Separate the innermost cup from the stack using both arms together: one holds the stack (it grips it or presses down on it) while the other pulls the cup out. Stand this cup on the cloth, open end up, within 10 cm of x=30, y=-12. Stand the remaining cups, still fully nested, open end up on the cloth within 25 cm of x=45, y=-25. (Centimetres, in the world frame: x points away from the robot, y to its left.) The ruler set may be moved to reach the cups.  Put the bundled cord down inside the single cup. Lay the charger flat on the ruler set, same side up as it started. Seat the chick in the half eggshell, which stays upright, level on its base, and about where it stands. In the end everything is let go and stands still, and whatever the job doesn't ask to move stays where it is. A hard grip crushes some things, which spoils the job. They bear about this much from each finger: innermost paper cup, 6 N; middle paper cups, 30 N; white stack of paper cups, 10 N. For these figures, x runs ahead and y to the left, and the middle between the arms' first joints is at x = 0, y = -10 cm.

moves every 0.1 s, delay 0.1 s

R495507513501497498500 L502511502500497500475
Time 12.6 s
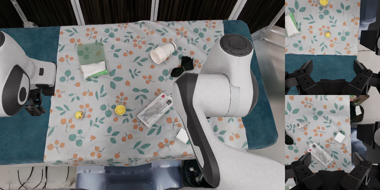C568 R553694327500600499498499400085e550607210 L424691328500600503503503400085e426608208

R491513525501494497500 L504522504500495500475
R486521536501491495500 L506532506499493500476
R487522532499491495500 L506533505499493500491
R487526536498490494500 L508537506498493500500
R488526540498490493500 L509539507498492499500
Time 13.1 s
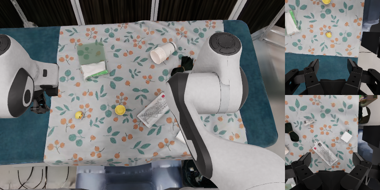C568 R549697334502600504504504400085e550605215 L425696329500600503508503400060e426607210

R488526545499489492500 L510542507499491499500
R490522538498490494500 L508536505499492499500
R488523539498490494500 L508537505499492499500
R488524541499490493500 L508537505499491499500
R486525545500489493500 L509540506499490499500
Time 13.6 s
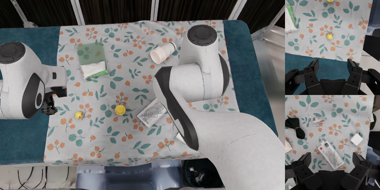C568 R544704348509599506516505401085e549601232 L427708332499600503517503401060e427604218

R488523537499491494500 L507535504498492499500
R487524538499491494500 L507536505498492499500
R487525541499491493500 L508538506498491499500
R485526545500490493500 L508541506499490499500
R487523538500492494500 L508536504499491499500
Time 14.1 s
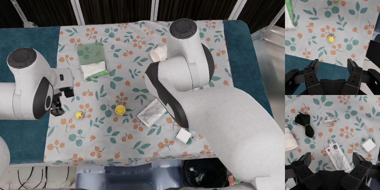C568 R539711361515599509529505404085e548600248 L429719334499600502526502403060e427602227

R485525540500493494500 L508537504498491499500
R485526541500492494500 L508538504498491499500
R483528545501492494500 L508540505499490499500
R485525538501493495500 L507535504499492498500
R485526540501493495500 L507537503499492498500
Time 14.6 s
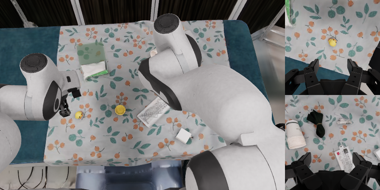C568 R535717372519597512539504408085e547602262 L431729336499600501534502406060e428600238

R485527542501493494500 L507538503499491499500
R483527546501492493500 L508541504499490499500
R485524539501494495500 L507536503498492499500
R484526540501493495500 L505537501498494499500
R484527542501492494500 L503538502499496499500
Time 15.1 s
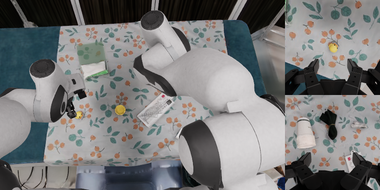C568 R529724386524596516549503413085e545607277 L433741338500600500542500409060e428600252

R483528546502491494500 L503540503499497500500
R485525539502493495500 L502535502
R485527541502493495500 L502526501
R486528543502493494500 L502516502
R487528545502493494500 L501508503
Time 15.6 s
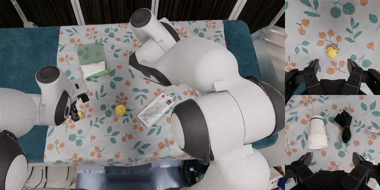C568 R524731398527594521558501419085e543613289 L434751337500600499544499410060e427602262

R489525539502494495500 L501504504
R495528532502496496500 L500503503
R500528524501497496500 L500504501
R503527519501498497500 L500504500
R504524517502499497500 L500503499
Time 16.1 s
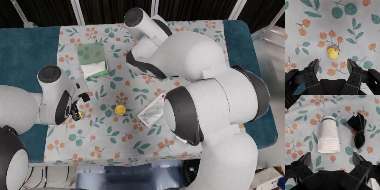C568 R521738406529593523563500422085e541620298 L434751339500600500545500411060e427602264

R503521515502499498500
R502518513
R501517512
R501516511
R501516511
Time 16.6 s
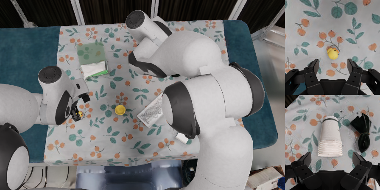C568 R523743409529593523564500423085e540623301 L434752338500600499545499411060e427602265

R501516511
R500513510
R500511509
R499509507
R499507507
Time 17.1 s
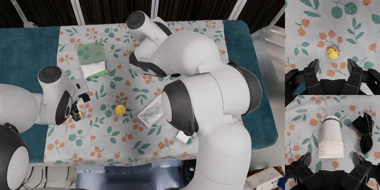C568 R523746410529593523564500423085e540625303 L434752338500600499545500411060e427602265

R499507506
R499507505
R500506504
R500503503
hold
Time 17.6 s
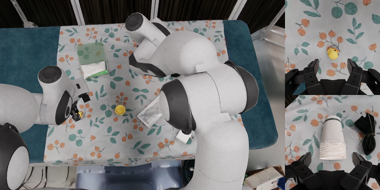C568 R523748412530592525564500423085e539627304 L434752338500600499545500411060e427602265

R501498500
R501498499
R500498498
R500498498
R500498498
R500498498
R500498498
R500498498
R500498498
R506509500 L502508502
R511517502499499500500 L504515503
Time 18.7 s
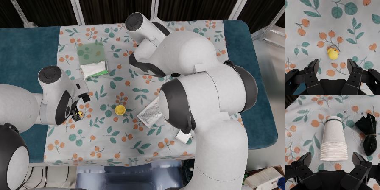C568 R523748413530592525564500423085e539627305 L434752338500600499545500410060e427602266

R511519502 L504517503
R511525504 L504522502
R508527505 L503526501
R507526506 L503526501
R505520507 L502522502
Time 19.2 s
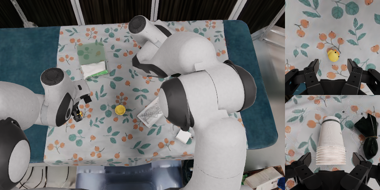C568 R526754412531592524564499423085e540629307 L435756339499600500544501410060e427603269

R504517508 L501520503
R504514509 L500518504
R504514510 L499517505
R504515510 L499517505
R504516510 L499517505
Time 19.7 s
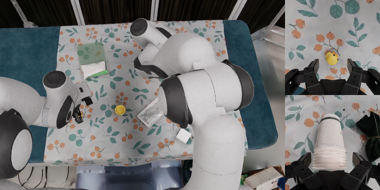C568 R527757413531592524564499423085e540632309 L435759338499600500544500410060e426605273

R505517509 L500518504
R504514508 L500516504
R503511508 L501514504
R502509507 L501512505
R501507507 L501510505
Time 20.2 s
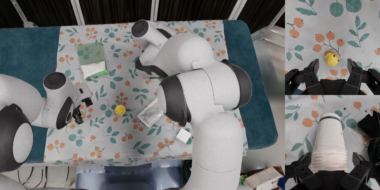C568 R528760414531592524564498423085e540634310 L435761338500600500544500410060e426606276

R501506507 L501510505
R502506506 L501510504
R502506506 L501509503
R501506504 L501507502
R500504502 L500504502
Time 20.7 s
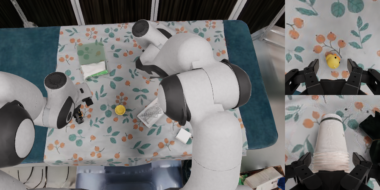C568 R529761415530592524564499423085e540635311 L435763339500600500545500411060e426607278

hold
R498499499
R498497499 L500497500
R499497499 L500497499
R500498498 L500497499
